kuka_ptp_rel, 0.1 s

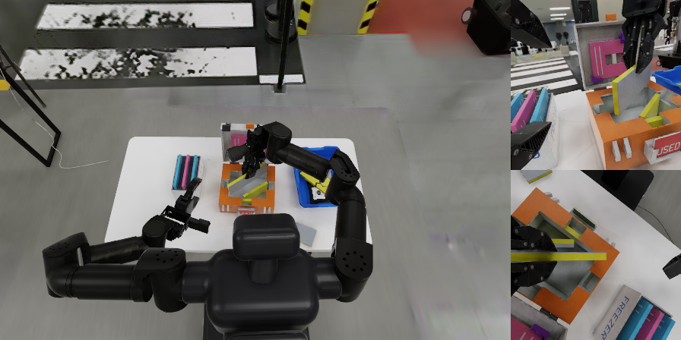R joints -79 -17 83 -75 -4 22 81, 486 26 195, -15 23 -96, 85 53 -1, 13. L joints -54 87 -99 -142 -26 42 7, 426 220 215, 85 -34 -40, -34 22 -92, 101. Camera -129 30 1339, 49 -3 -87, -3 -100 2

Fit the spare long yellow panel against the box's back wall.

R: PTP_REL {A1 0.16, A2 -0.05, A3 0.07, A4 -0.05, A5 0.05, A6 -0.04, A7 -0.21}
R: GRIP(0.0)
L: GRIP(100.4)
